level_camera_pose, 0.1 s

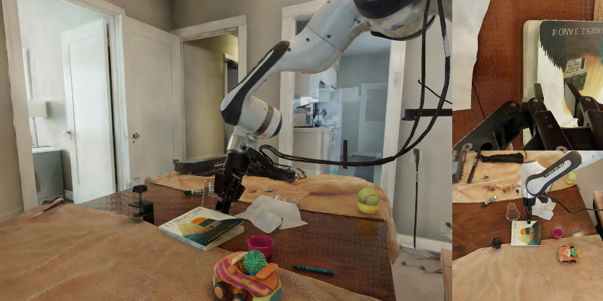R -11 262 733, -31 87 -38, -54 -49 -69, 30. Camera 315, 0 12 99, 100 1 0
R497565433469587462446451431030

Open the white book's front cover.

R498564434469587461445450433030
